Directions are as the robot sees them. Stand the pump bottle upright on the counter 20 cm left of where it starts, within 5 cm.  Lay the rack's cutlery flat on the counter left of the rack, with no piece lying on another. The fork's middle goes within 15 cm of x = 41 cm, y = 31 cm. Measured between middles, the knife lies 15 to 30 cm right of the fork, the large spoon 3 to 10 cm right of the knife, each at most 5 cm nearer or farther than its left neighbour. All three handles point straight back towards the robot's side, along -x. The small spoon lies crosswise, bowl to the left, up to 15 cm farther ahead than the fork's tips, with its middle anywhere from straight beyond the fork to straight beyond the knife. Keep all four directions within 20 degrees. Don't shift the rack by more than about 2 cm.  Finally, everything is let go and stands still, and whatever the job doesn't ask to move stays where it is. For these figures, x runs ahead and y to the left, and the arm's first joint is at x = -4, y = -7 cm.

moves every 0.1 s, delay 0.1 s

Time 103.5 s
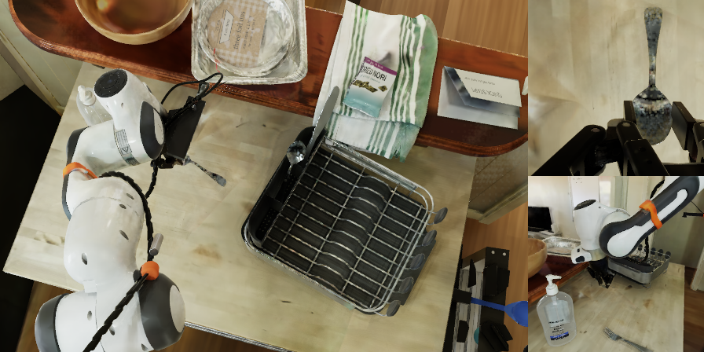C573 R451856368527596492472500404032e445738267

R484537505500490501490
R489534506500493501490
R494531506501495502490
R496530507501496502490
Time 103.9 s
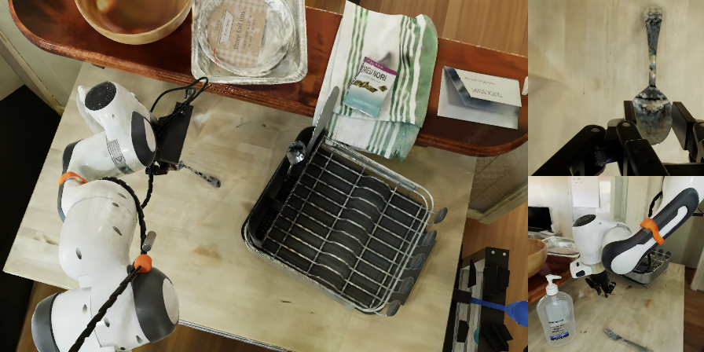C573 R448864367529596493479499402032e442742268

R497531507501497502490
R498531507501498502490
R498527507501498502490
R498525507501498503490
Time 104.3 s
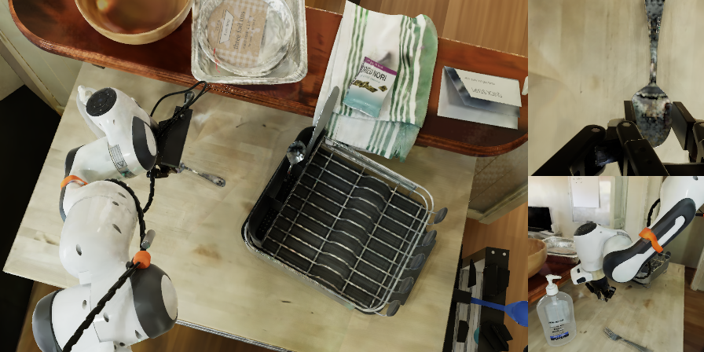C573 R448870367529595494480500402032e442744270

R498523508
R497522508
R497521508
R497522508
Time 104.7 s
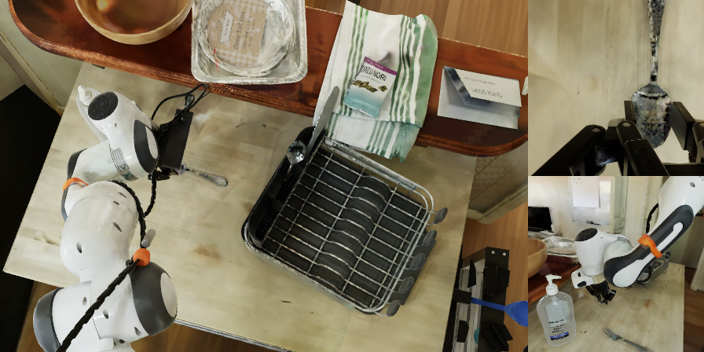C573 R448873367529595494481500402031e441746271

R498522508
R498520508
R498518508
R498516508
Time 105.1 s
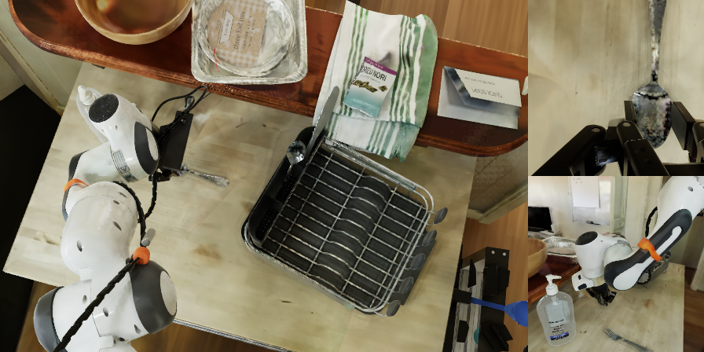C573 R448875367529595494481500402031e441748271

R498515508500500503519
R498512507500500503519
R498508506500500502519
R498503504500500501513
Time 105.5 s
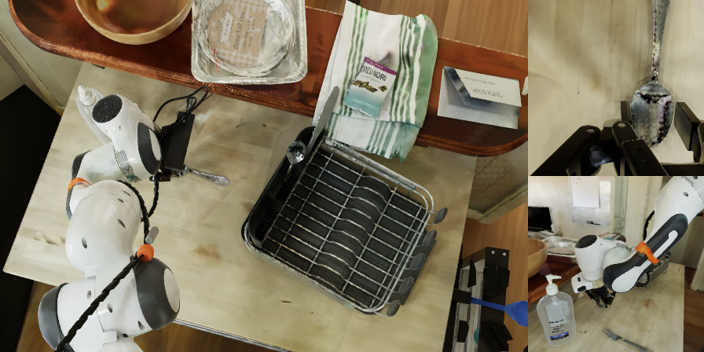C573 R448879369528596495481500402046e442750273

R497499501500500501505
R497496499
R497496498
R499497497
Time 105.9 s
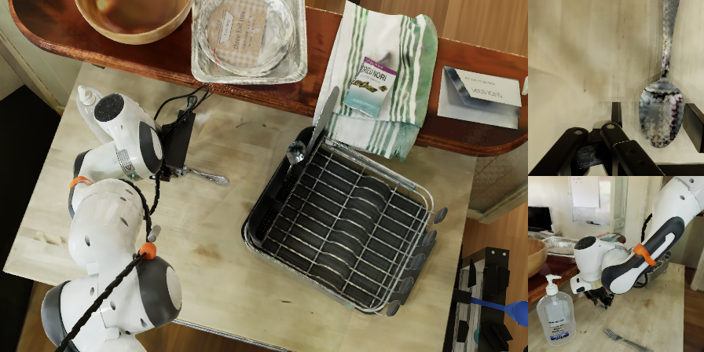C573 R447879370527596495481500402051e442751274

R500497496
R500497496
R501497496
R501497496
R501497496
R501498496
R501498496
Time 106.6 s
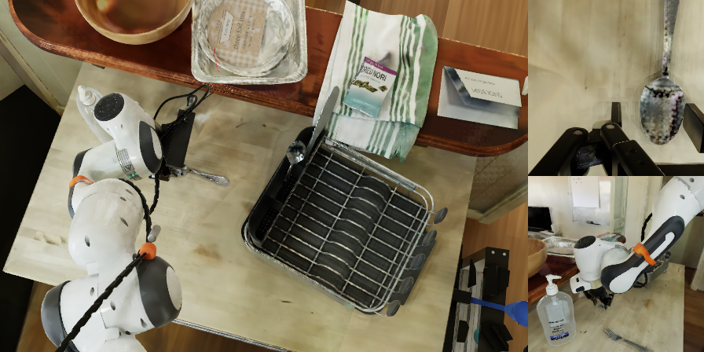C573 R447879370527596495481500402051e442751273

R501499496
R501499497
R500499498
hold
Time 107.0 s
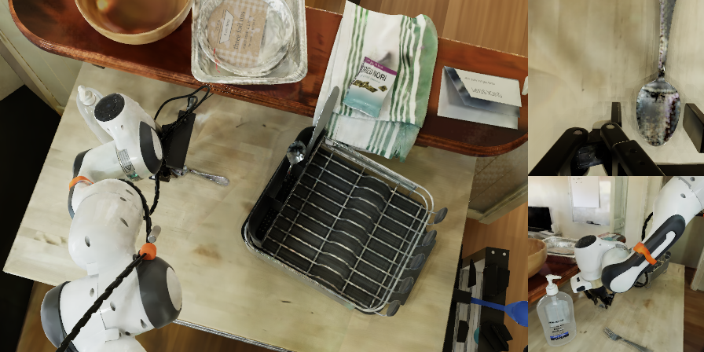C573 R447878369527596495481500402051e442750273

hold
hold
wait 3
R502486500500501500500
R503472500500502500500
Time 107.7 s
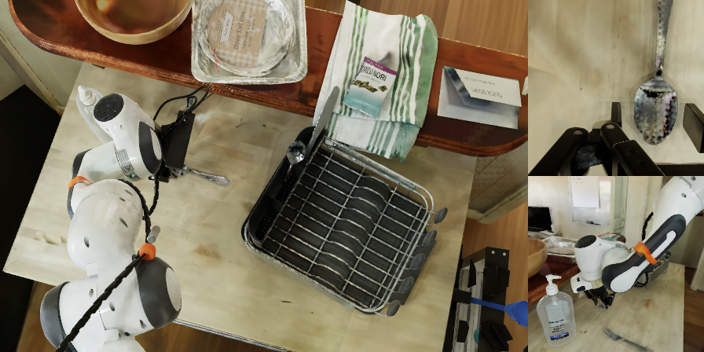C573 R447878369527596494481499402051e443749273

R511461498501510503509
R520456496501517506509
R527459493502523508507
R532464492503526509500
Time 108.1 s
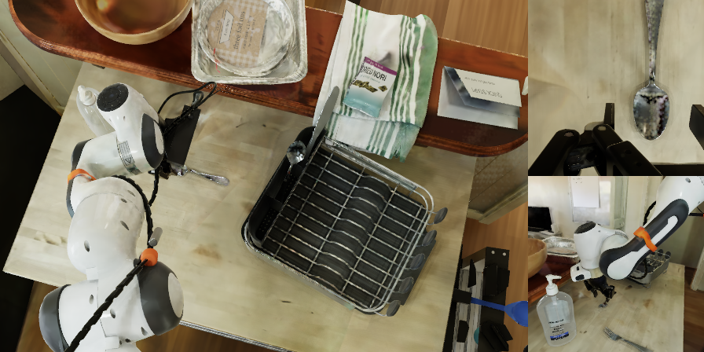C573 R451866369522597492469499405060e445744270

R533469491503528509500
R532471491504528508500
R530471491504528508500
R529471491505528508500
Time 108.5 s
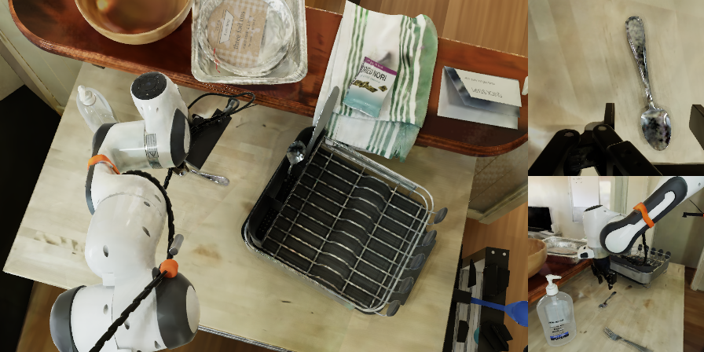C573 R462857367511599491445499416060e452736267

R528470491505528508500
R529469492506528507500
R530469493506528507500
R530469493507528506500
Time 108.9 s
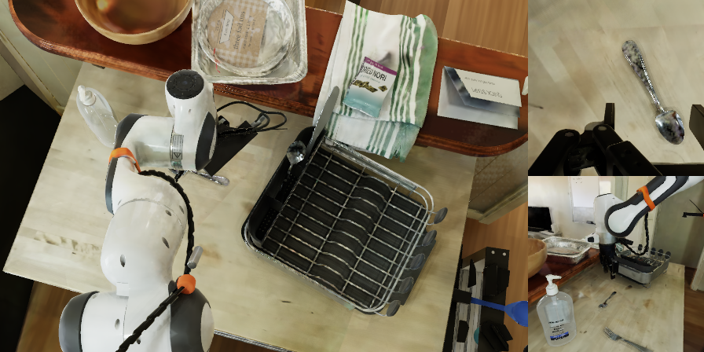C573 R471847365501600494425497434060e457729262

R530470494508528506500
R531470495509528505500
R531470496510528504500
R532470496510528503500
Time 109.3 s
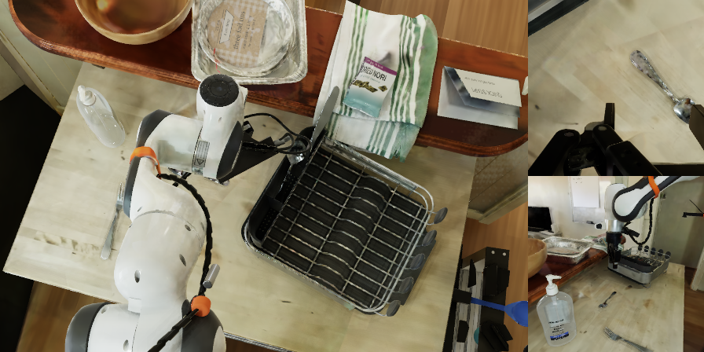C573 R480838363495600501410496456060e462723256

R532470497510528503500
R532469497510528503500
R532469497510528502500
R533469497511528501500
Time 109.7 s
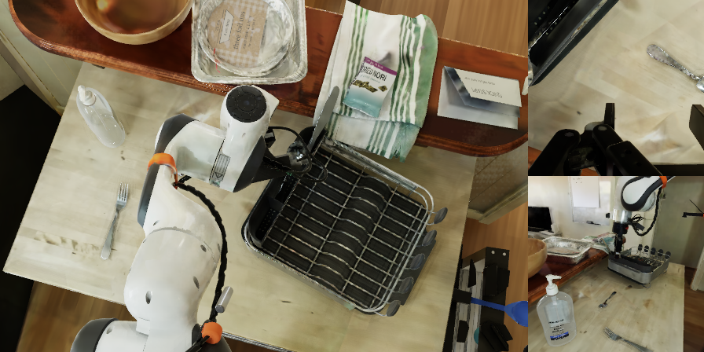C573 R490829362493599511402495482060e465718249

R533472497511528501500
R533474496511528500500
R534480496511528500500
R535485496511528499500
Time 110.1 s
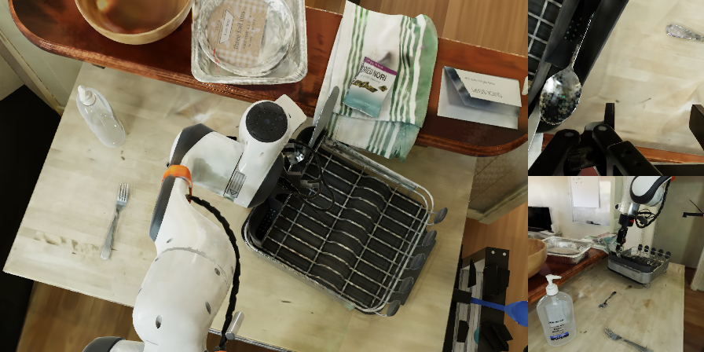C573 R500821360496598522401494509060e467714242

R525492498508520498500
R523498499506517497500
R522502500506515496500
R523504501506515495500
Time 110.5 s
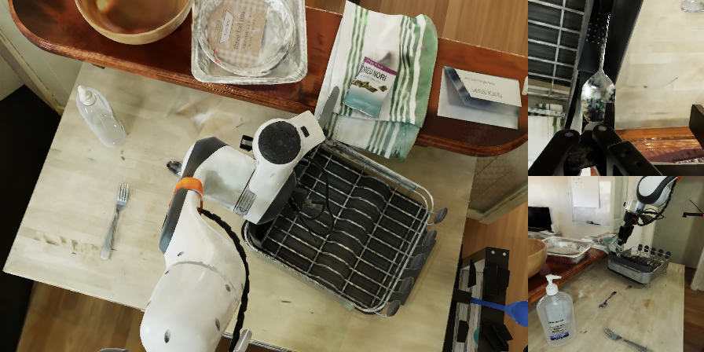C573 R508820359500596528404492528060e468712238

R519503502505511496500
R516503502504509496500
R513502504503507496500
R513503504503507496500
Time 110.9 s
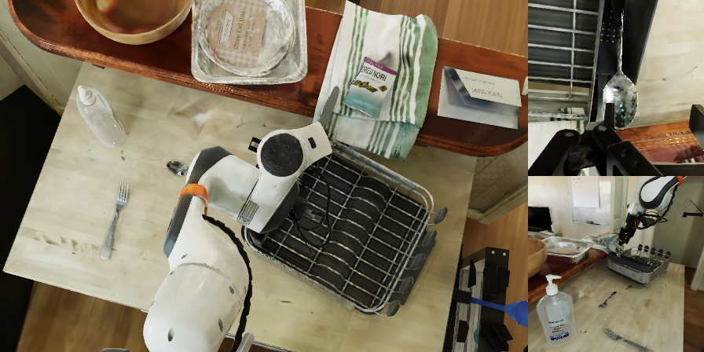C573 R512822358504595531408492538060e469712238

R512503505503506496500
R513504505503506496500
R513505506503505496500
R512504506502505496500
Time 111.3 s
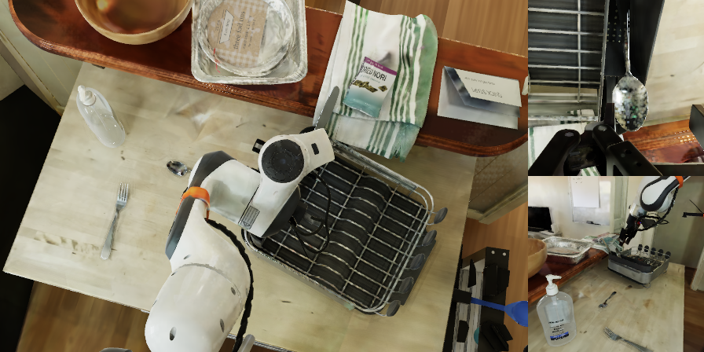C573 R514823357506594532410491542060e469712238

R510503507502503496500
R509502508502502496500
R508501509502502496500
R507501509501501496500
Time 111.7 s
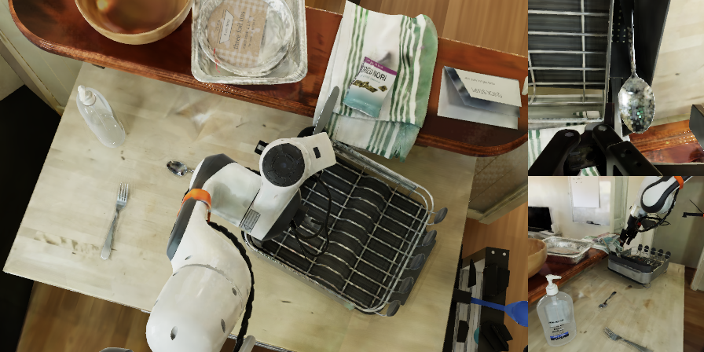C573 R515824356507594533411491544060e469712238

R507501509501501496500
R507500509501501496500
R506501508501501496500
R504500507
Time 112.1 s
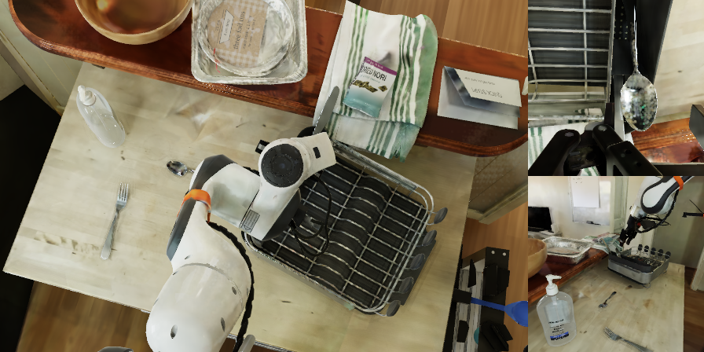C573 R516824357509594533411493544060e469712239

R503500506
R502499504
R502499502
hold
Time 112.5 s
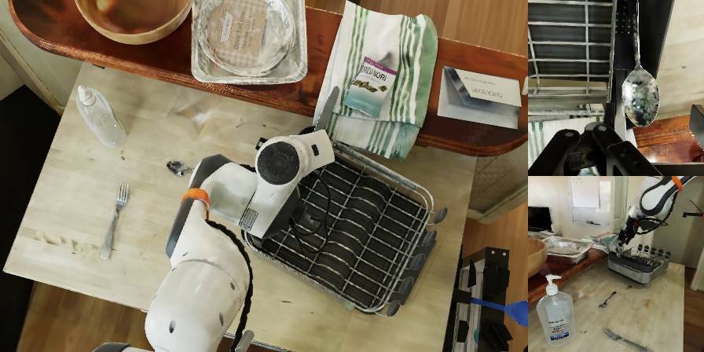C573 R516824359511594534411494545060e468713240

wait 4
R501507503500498501500
R504515508500495501500
R506523512500493502500
R507528516501492502500
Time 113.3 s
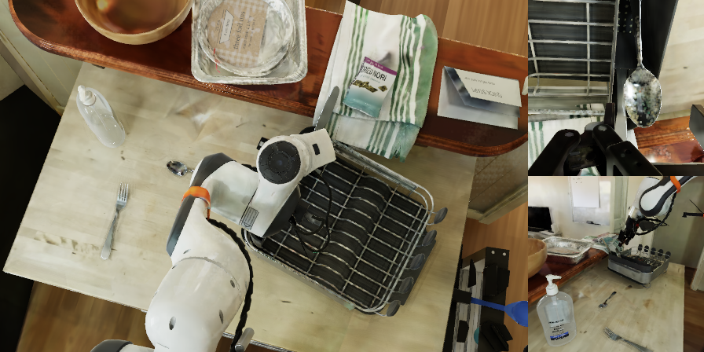C573 R517826359510594533410494543060e468714242

R506522514501494502500
R505521514502496501500
R503518513502497501500
R501515512502497501500
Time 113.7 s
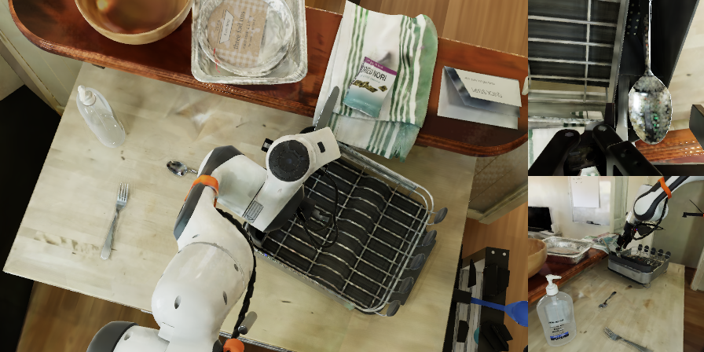C573 R519833362508594533408494539060e469717248

R501514511502497501500
R501512510502498502500
R501511509502499502500
R501509508
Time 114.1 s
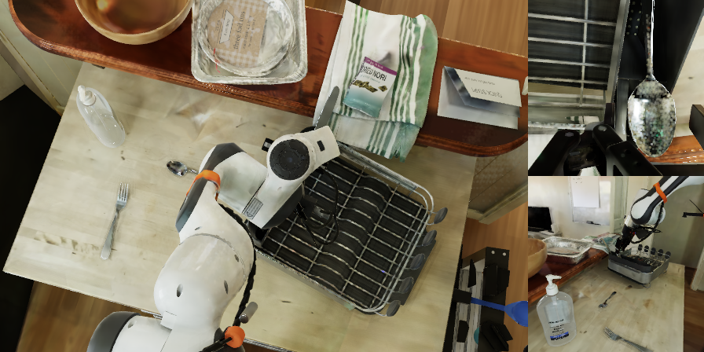C573 R519837364508594533408494538060e469720251

R501509508
R501509508502498501500
R500507507502498501500
R500504506502499501500
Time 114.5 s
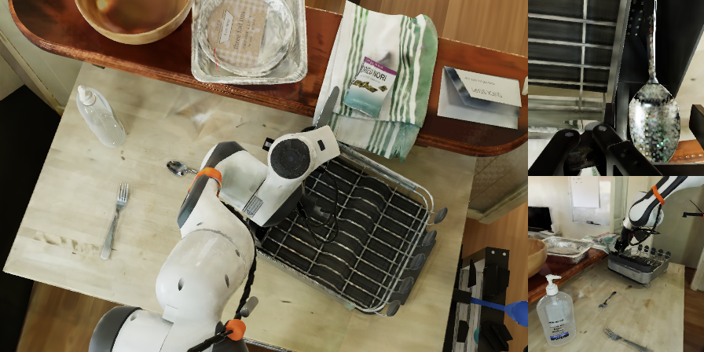C573 R519840365508594533408495538060e470721253

R500502505502499502500
R500501505503499502500
R499500504503499502500
R499500503502499502460
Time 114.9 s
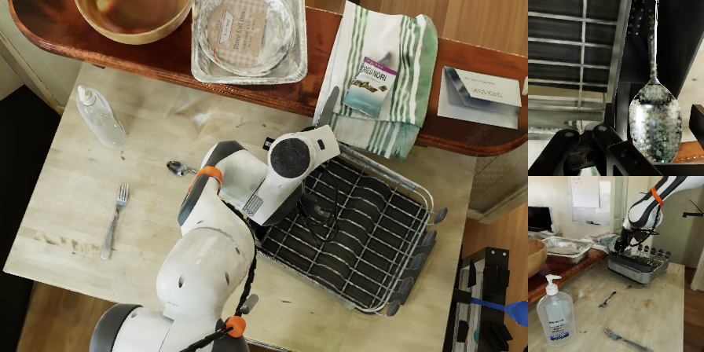C573 R519840365508594534408494538060e470721254

R500500502501499501460
R500500502501499501460
R500500501501499501460
R500501501500500500461
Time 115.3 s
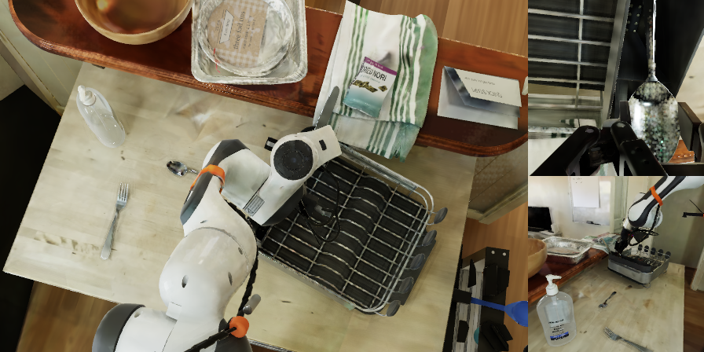C573 R520840366506593535407492537038e471722254

R499501500500500500462
R499501500500500500462
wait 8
R501491502
R503482505
R504470508497500500490
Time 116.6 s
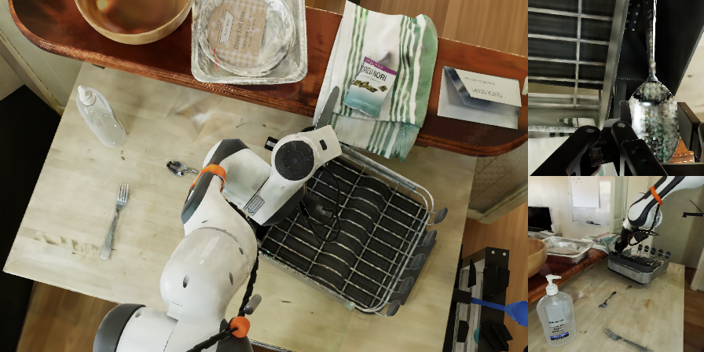C573 R519839367506593536407492537038e471722254

R506460509494501501490
R507451508488502502490
R508445507483502503490
R508444505479502503490
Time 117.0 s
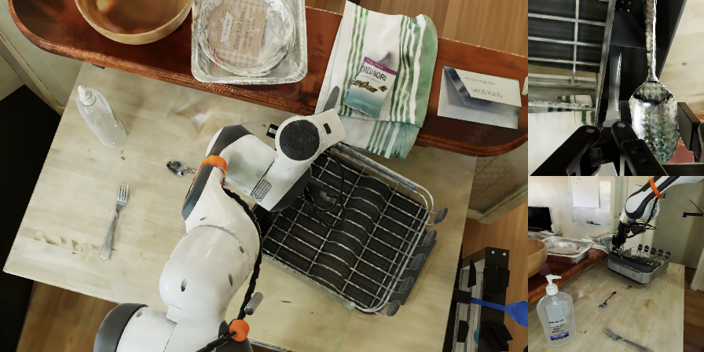C573 R520829371503596529407492536038e471722254

R510447506478503503490
R511465504483503500490
R513482503489503498490
R513496500492503497490
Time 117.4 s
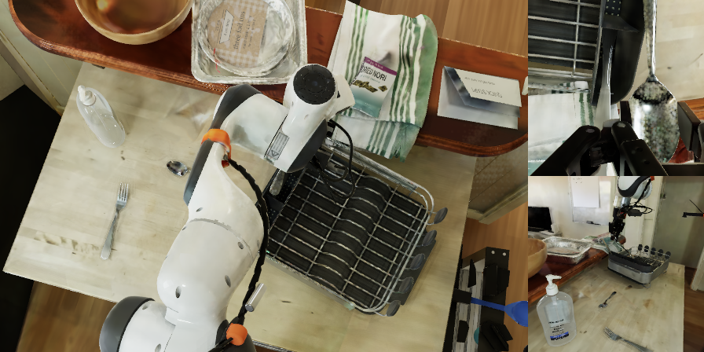C573 R520816373498599515407493537038e472724256

R512499496494503497490
R511497494495503497490
R510493493496503497490
R507492494497502498490
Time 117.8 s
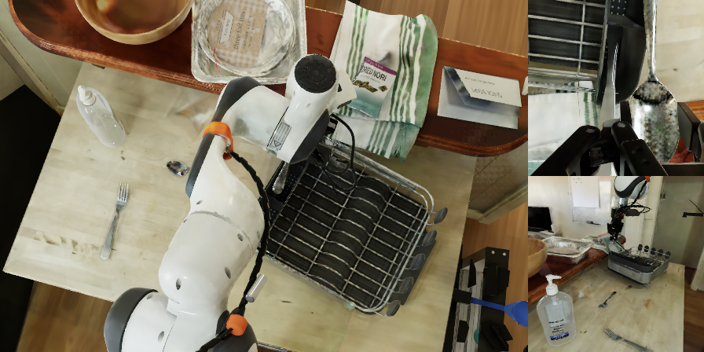C573 R522818373500599511408496538038e472726259

R503493496
R500497497
R498500498
R497501499
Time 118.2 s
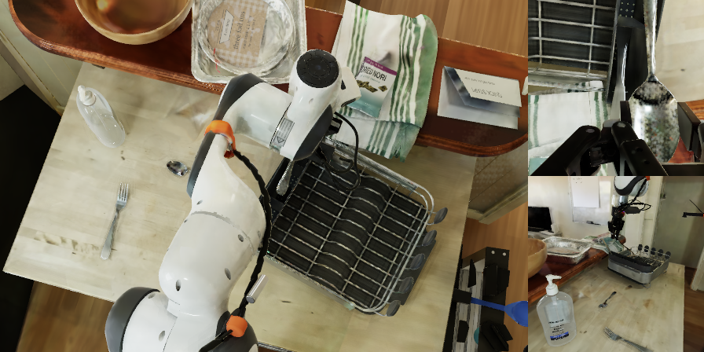C573 R523816372501600510408497539038e473726259

R498501499
R498501499
R499501498
R500501498
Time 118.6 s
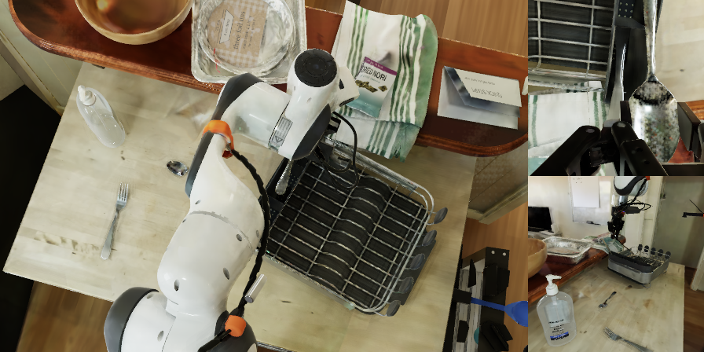C573 R523816372501600510408498539038e472726259

R500502498
hold
hold
hold
hold
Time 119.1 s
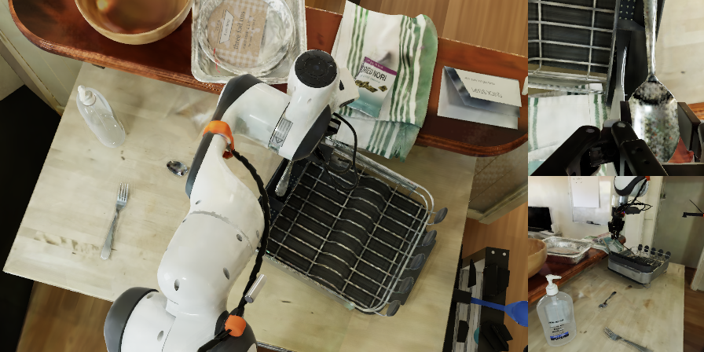C573 R523816372501600509408498539038e472726259

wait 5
R490502498496499501490
R480504495492498503490
R469507492487497504490
R465509492485496505490
R464511495484496505490
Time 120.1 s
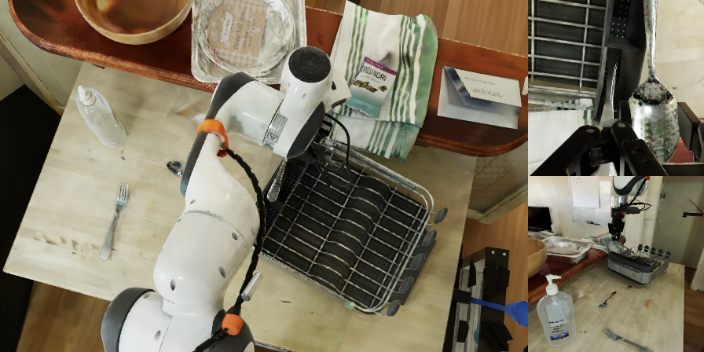C573 R515817368497600500407497536038e471727260

R466513496483496504490
R468516496484496503490
R470518496484496503490
R471521494485496503490
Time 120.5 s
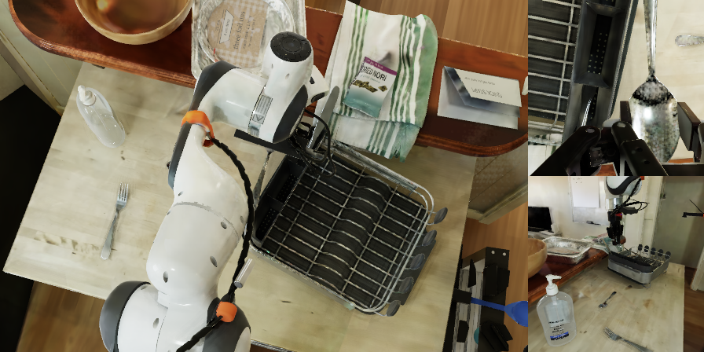C573 R503821365493599485405498532038e469731264

R472522493486497502490
R474524492488497502490
R475525491489498501490
R477526490491498501490
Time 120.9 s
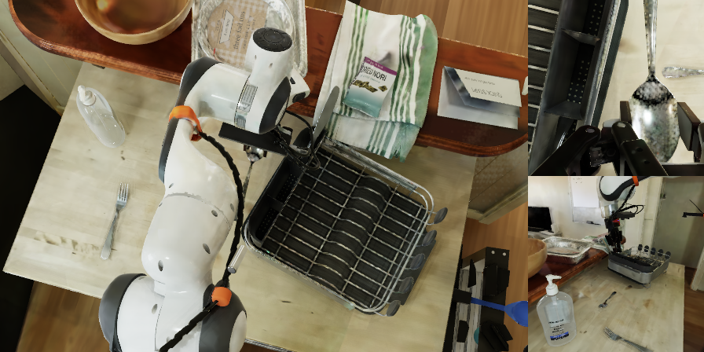C573 R494828361491596473404499528038e468735267

R479528488492498501490
R481530486493499501490
R483532483494499501490
R485534483496500500490
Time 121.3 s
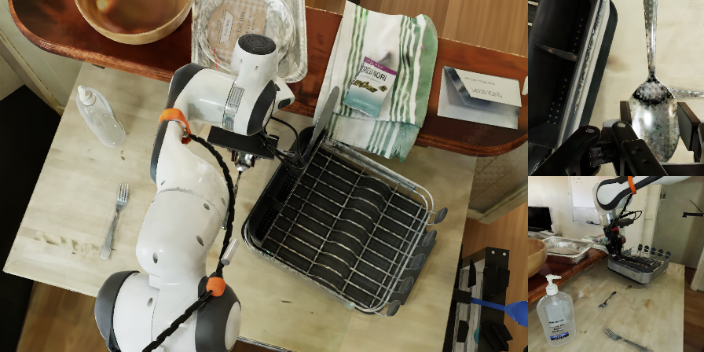C573 R488836357491594467403500526038e466737269

R486535484
R486536484
R486535483
R485534482500500500490
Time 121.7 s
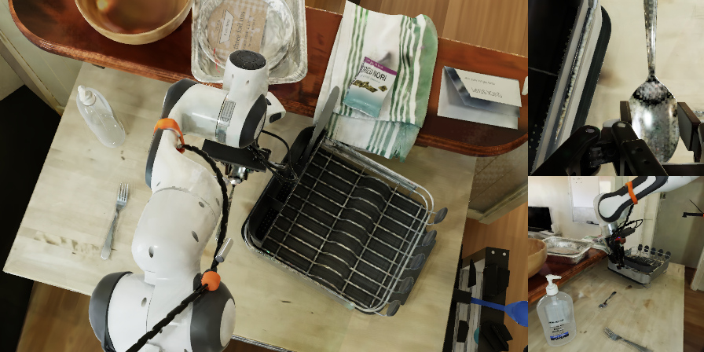C573 R485847353491593465403501525038e463738269

R485533482
R484532482
R484531482
R483530482
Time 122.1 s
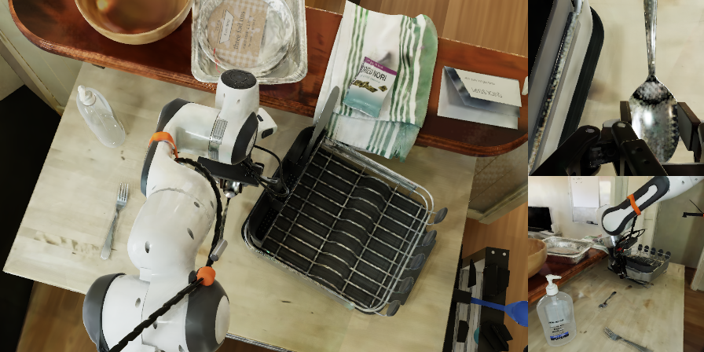C573 R481858348493593465403501524038e461738269

R483530482501501502490
R483530483
R484529485
R486522489
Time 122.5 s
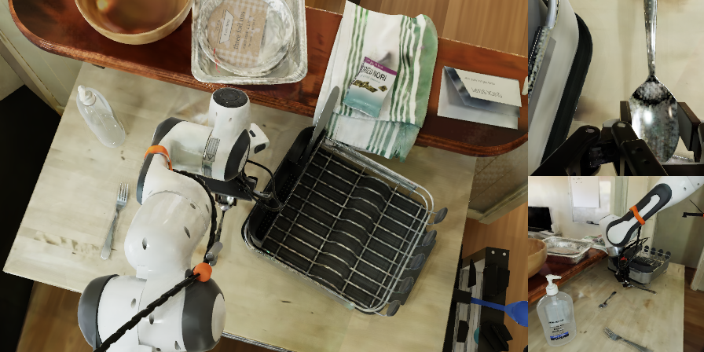C573 R478868343494593465403502523038e460738269

R488519493
R490518497501502502490
R492515500501502502490
R493515501500502502490
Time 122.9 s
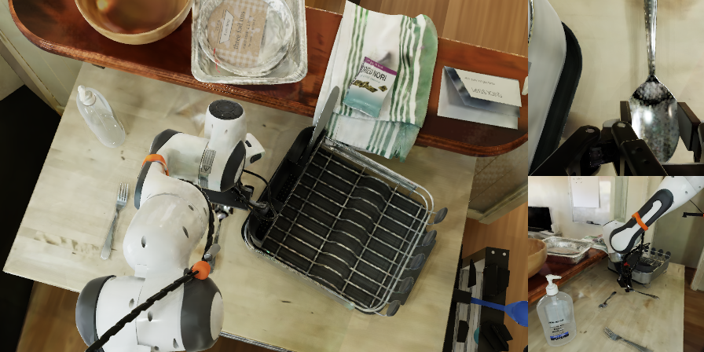C573 R476872340494593465403502522038e459738269

R494515503500502502490
R494516504500502502490
R494516505501503502490
R494516505501503503490
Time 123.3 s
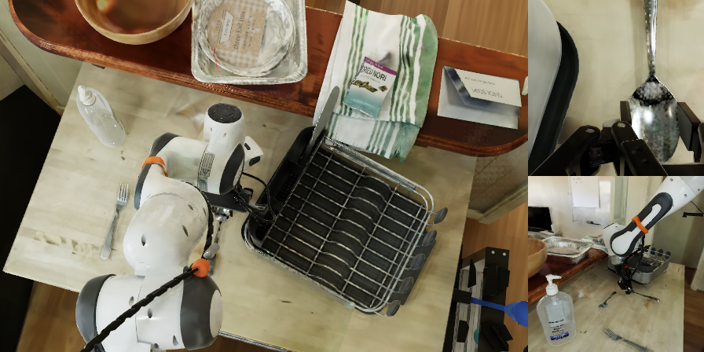C573 R476875339494593465402502522038e459739270

R495516505501503503490
R495513505500502503490
R495510505500502503490
R495507506500502503490
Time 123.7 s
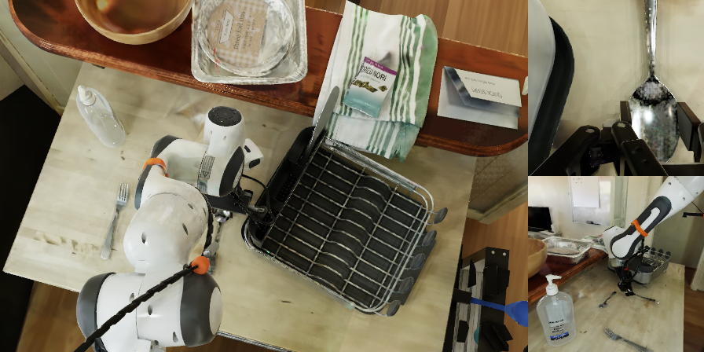C573 R476878339494593464403502523038e459740271

R495506507501502503519
R495505507501502503519
R495505507501502503519
R497505506500502502513
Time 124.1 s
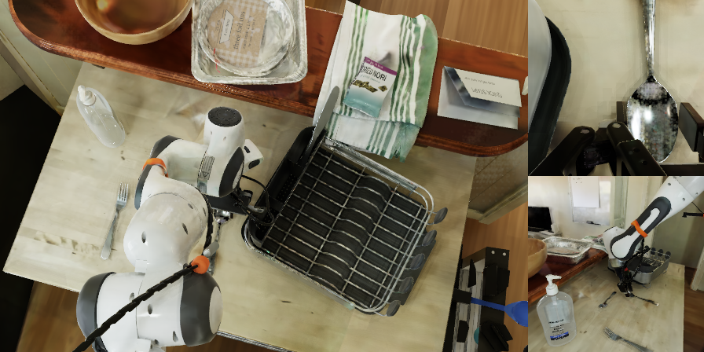C573 R475878339493593465403501523052e459741271

R499505505500501502505
R500504503
R500502502
hold
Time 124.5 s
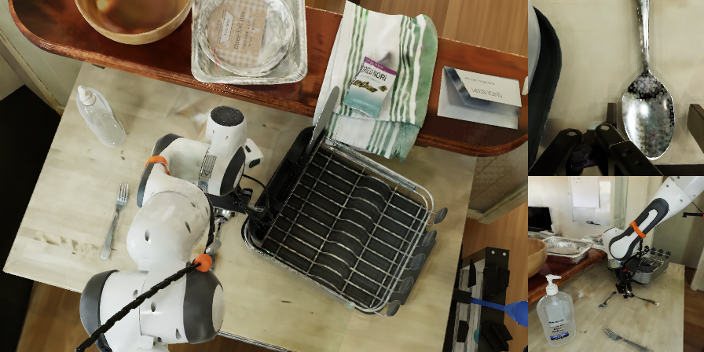C573 R475880341491593465403500525057e460742272

hold
R499498498
R499498497
R500498497
R500498497
R500498498
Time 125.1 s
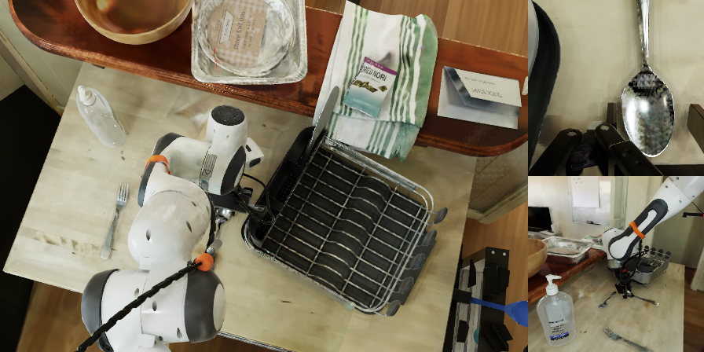C573 R475880341491593465403500524057e460743272

R500498498
R500498499
R500498499
R500498499
R500498499
R500498499
R500498499
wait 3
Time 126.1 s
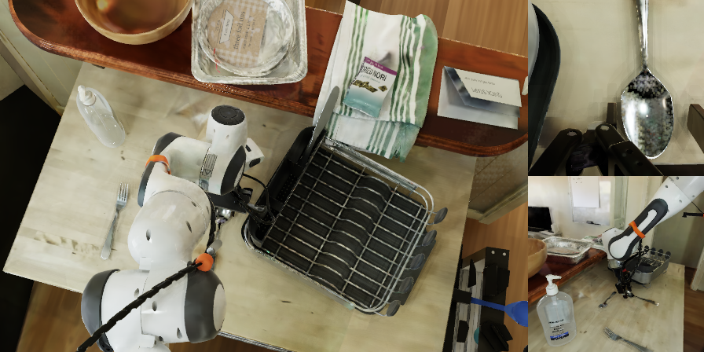C573 R475879341491593465403500524057e460742272

hold
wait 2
R501486499
R502472500
R504449502504501499488
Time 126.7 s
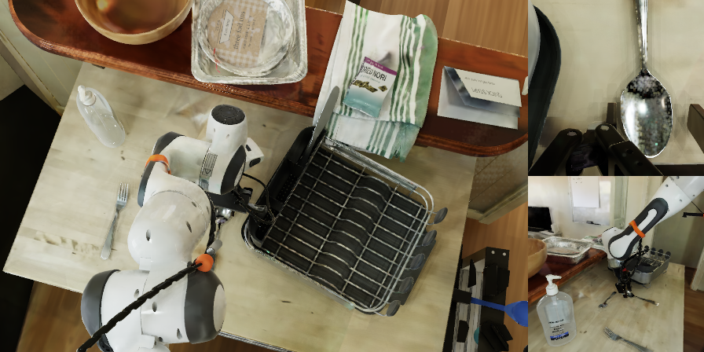C573 R475877341490593465403499525057e460740270

R506433504508502498488
R508422502510502498491
R508418498511503497500
R509418496512503497500
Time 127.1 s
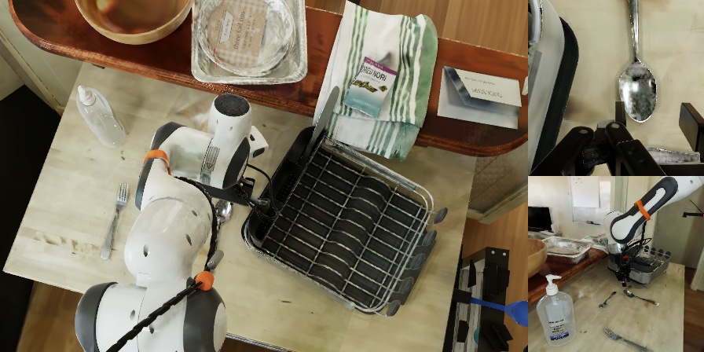C573 R477857345489596474404496526046e461730262

R508420496512503496500
R513424499513504496500
R518428504515505496500
R525445509515505496500
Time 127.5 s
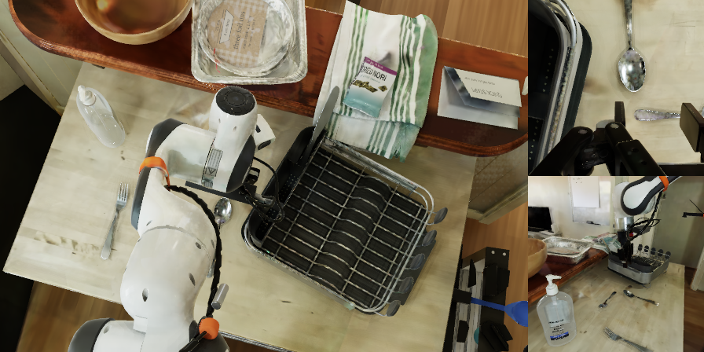C573 R480832346489599487404493528046e464718248

R530461514515504495500
R534479517514504495500
R535491520514503495500
R537499522513503495500
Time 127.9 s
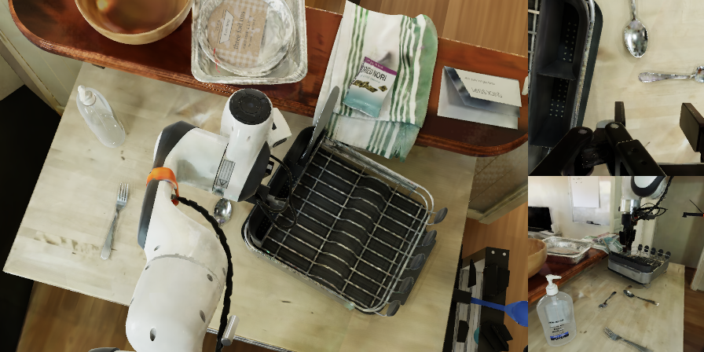C573 R489821350491600502406490532046e467713240

R538502523513502495500
R537502525513502496500
R537502526513501497500
R537503527513501497500
